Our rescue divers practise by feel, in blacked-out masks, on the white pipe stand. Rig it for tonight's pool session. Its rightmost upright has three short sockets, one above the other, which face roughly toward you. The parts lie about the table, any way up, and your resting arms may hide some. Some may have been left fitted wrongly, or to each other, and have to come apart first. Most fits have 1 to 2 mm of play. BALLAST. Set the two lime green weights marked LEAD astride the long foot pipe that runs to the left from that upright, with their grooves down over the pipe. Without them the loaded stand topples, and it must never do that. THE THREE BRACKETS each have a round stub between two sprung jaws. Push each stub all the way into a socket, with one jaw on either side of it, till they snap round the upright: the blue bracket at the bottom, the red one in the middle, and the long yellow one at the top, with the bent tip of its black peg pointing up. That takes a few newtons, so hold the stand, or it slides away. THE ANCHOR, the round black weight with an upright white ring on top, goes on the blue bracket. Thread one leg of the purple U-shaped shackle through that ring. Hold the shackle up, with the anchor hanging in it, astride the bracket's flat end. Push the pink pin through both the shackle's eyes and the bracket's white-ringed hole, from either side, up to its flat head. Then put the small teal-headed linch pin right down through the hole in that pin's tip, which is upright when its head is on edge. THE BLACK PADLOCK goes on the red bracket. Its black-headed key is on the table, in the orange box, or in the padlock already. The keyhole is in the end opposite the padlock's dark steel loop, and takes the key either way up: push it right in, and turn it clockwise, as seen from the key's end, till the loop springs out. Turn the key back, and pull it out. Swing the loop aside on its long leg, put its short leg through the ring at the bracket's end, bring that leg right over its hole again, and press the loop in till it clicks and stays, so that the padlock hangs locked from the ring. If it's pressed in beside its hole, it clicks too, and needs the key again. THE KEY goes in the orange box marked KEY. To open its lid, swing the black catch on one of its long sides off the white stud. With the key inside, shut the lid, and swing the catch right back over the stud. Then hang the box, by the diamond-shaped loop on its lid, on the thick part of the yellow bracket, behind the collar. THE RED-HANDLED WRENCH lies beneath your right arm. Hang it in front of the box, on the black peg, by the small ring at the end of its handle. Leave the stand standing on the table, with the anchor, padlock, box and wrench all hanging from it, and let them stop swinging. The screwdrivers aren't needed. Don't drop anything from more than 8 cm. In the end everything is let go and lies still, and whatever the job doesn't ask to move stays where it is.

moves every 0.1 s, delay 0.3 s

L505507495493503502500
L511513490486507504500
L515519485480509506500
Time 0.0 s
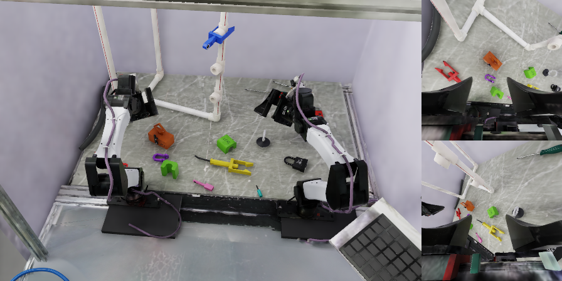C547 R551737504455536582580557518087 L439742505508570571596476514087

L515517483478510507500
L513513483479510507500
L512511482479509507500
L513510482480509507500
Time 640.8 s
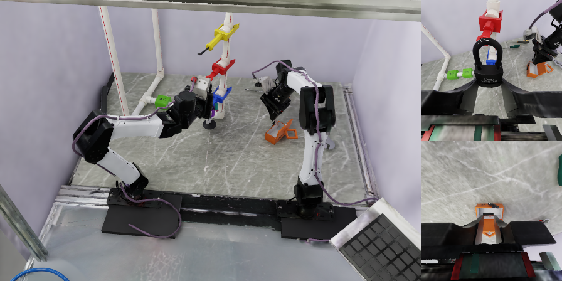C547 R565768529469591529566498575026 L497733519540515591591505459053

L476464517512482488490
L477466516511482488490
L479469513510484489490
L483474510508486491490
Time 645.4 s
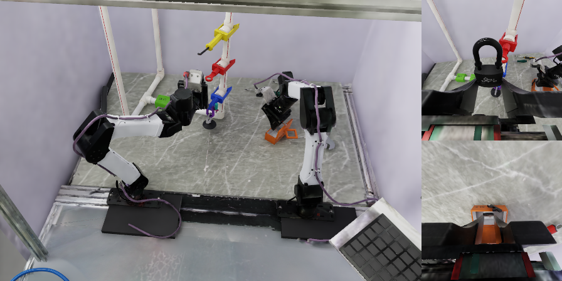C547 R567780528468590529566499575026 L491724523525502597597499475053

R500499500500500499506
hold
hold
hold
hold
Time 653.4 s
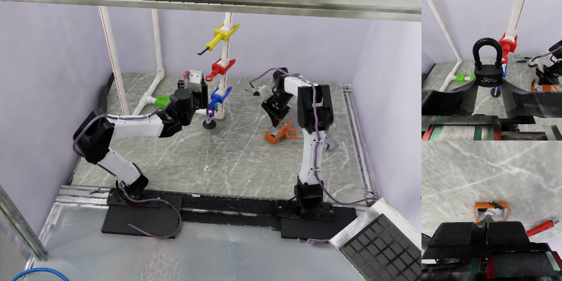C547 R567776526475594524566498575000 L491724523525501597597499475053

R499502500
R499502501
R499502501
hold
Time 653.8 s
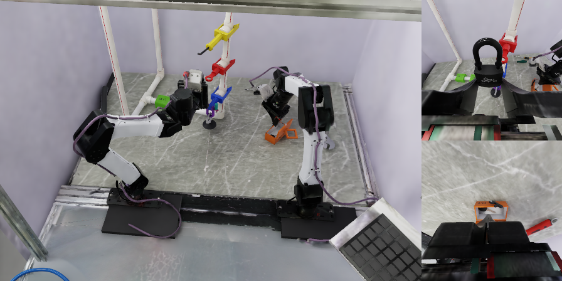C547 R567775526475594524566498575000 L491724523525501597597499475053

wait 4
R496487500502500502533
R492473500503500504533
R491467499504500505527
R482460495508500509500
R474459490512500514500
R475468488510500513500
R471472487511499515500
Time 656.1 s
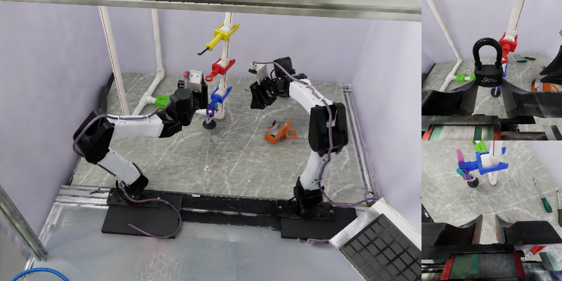C547 R541742523436560549562501579033 L491724523525501597597499475053

R464466496510491516500
R465467496510491516500
R464465495510490516500
R464462495511490516500
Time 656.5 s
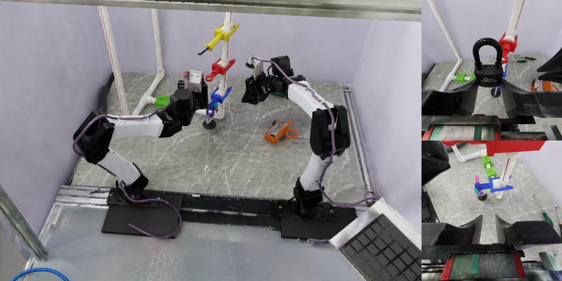C547 R531733522425545549556503583033 L491724523525501597597499475053

R464461495511489516500
R463459494511489516500
R463458495510488516500
R464460496510489515500
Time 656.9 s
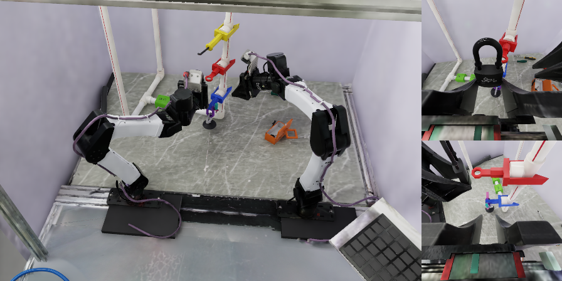C547 R520724521416531543547505588033 L491724523525501597597499475053

R472468500508491512500
R476475501507493510500
R479480502506494508500
R479482501505494507500
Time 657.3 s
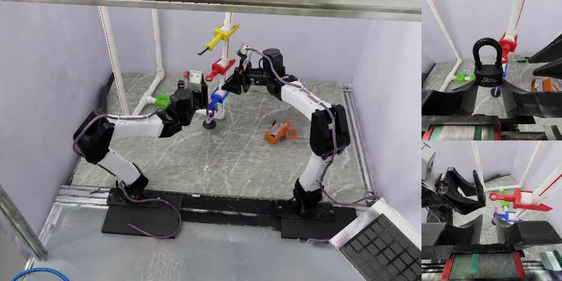C547 R510713518408516535536504593033 L491724523525501597597499475053

R481483501505495507500
R484486502505496506500
R487489503504497505500
R487490503504497504500
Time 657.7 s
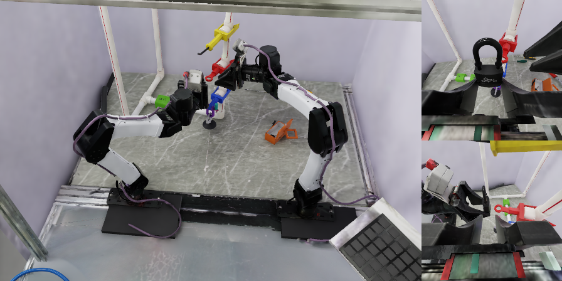C547 R505708518405509530530503595033 L491724523525501597597499475053

R488491503504498504500
R488492503503498504500
R489493503503498504500
R491495504503499503500
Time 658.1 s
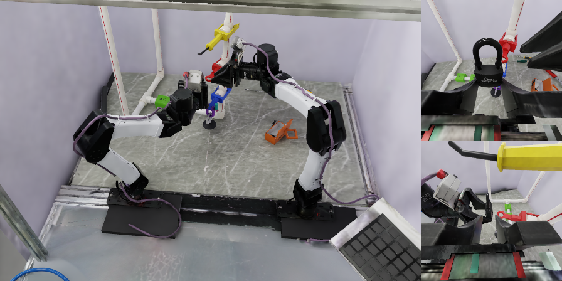C547 R502705517404505526527502596033 L491724523525501597597499475053

R493497504503500502500
R495498504
R495499504
R496499505
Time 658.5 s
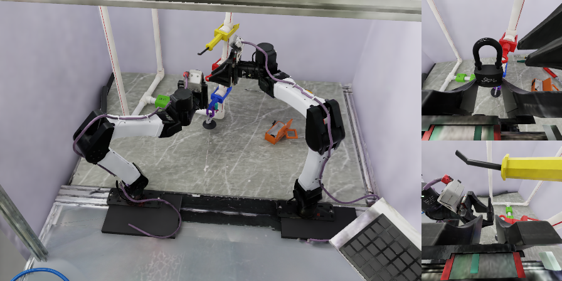C547 R501704517403503525525502597033 L491724523525501597597499475053

R496499505
R496499505
R498500504
R499500503
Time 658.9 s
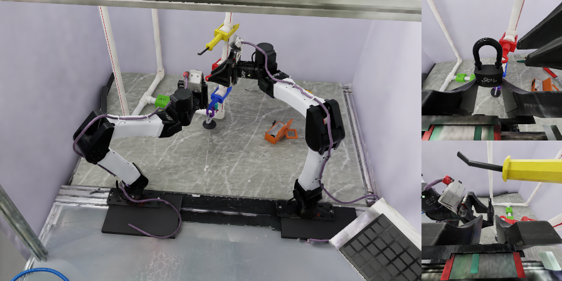C547 R500703517403502524524501597033 L491724523525501597597499475053

R500499502
R501500502
hold
hold
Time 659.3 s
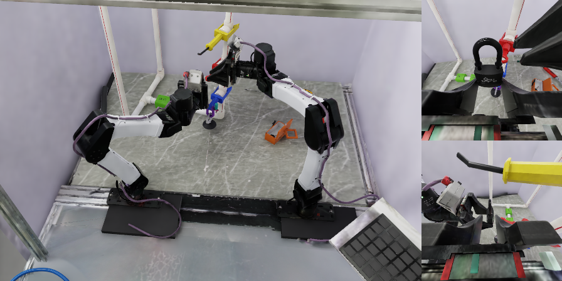C547 R499703517403501524524500597033 L491724523525501597597499475053

R492500504
R485499505499501500500
R483499505
R484502504
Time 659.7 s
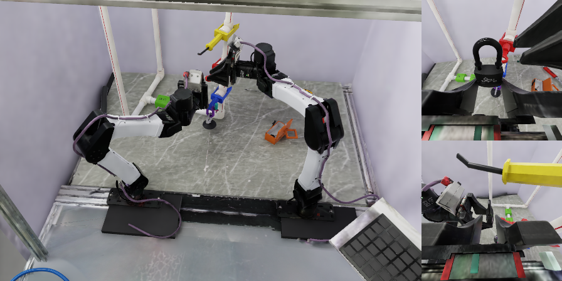C547 R499703518403501525525500597033 L491724523525501597597499475053

R488502505
R490501505
R493501503
R494502502
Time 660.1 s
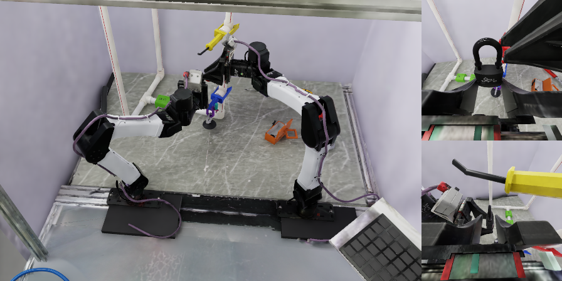C547 R494703519403501524524500597033 L491724523525501597597499475053

R493503502
R491502503
R491503503
R494504502
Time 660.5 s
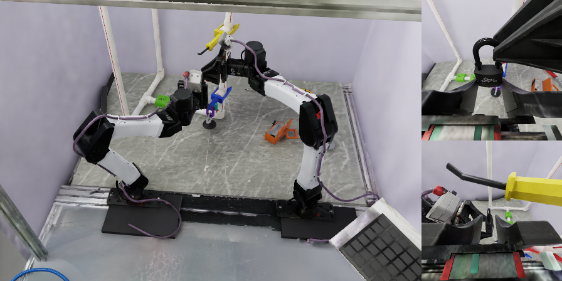C547 R491702520403500525525499597033 L491724523525501597597499475053

R498504501
R500503500
R500503500
R500503500
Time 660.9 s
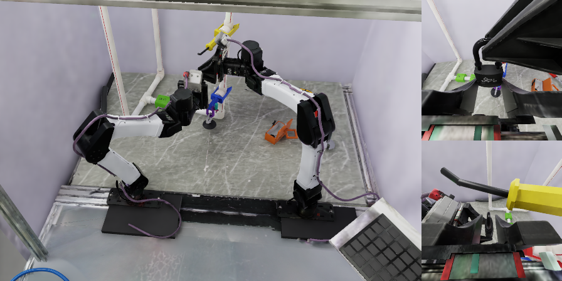C547 R489702520403500525525499597033 L491724523525501597597499475053

R500503500
R500503500
R500503500
R500503500
hold
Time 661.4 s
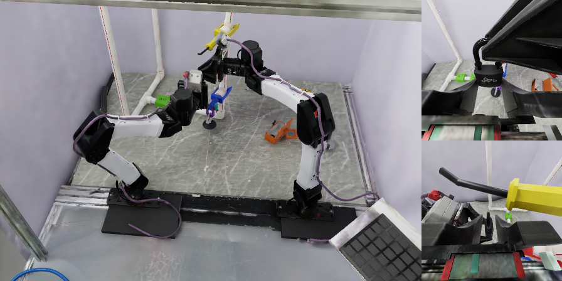C547 R489702520403501525525500597033 L491724523525501597597499475053

hold
hold
R500500500500501500467
R500500500500501500467
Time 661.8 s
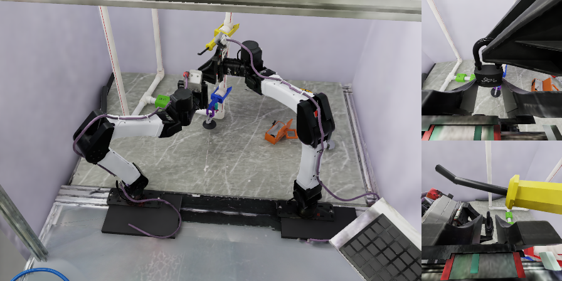C547 R489703520403502525525501597033 L491724523525501597597499475053

R500500500500501500480
R500500499500500500493
R500500499500500500493
R500500499500500500493
